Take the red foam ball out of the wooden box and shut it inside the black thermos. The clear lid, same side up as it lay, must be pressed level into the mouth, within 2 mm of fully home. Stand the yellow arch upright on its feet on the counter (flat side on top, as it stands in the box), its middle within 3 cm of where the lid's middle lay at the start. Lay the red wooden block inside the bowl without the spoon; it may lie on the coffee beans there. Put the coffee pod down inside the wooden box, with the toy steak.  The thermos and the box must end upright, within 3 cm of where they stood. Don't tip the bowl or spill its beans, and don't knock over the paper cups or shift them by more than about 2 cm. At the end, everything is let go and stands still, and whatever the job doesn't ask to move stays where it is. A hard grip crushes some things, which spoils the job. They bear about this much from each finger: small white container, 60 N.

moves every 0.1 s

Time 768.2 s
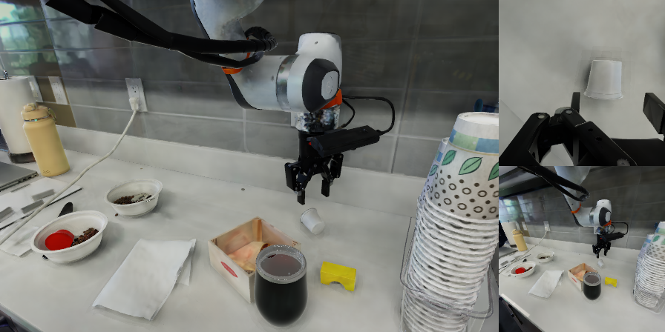C524 R534591401501600500410501456062e470467317

R505501505500496502500
R500495502500497502500
R499493501500497502500
R498494500500497502500
R497495500500497502500
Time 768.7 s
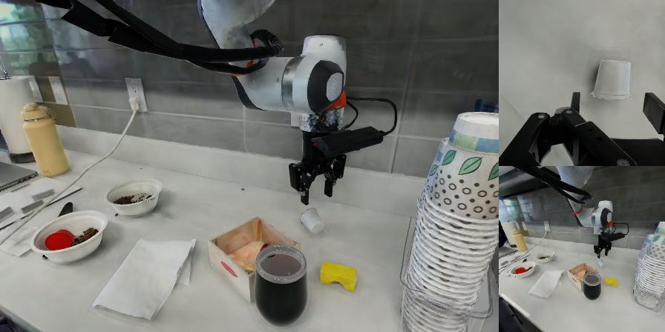C524 R535591402501600500411501454062e471469318

R496497500
R497498500
R498499500
hold
hold
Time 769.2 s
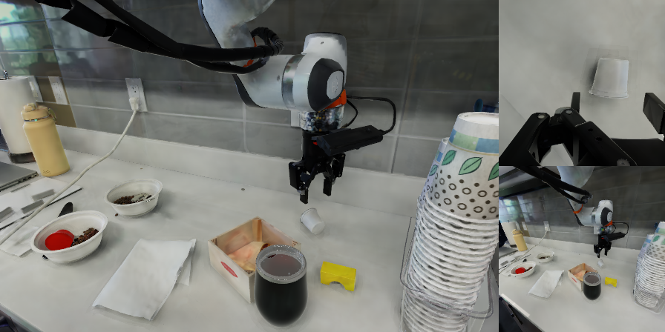C524 R535590402500600500412499453062e471469318

hold
hold
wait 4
R500509495501503499500
R501518492502506498500
R500531491501506498500
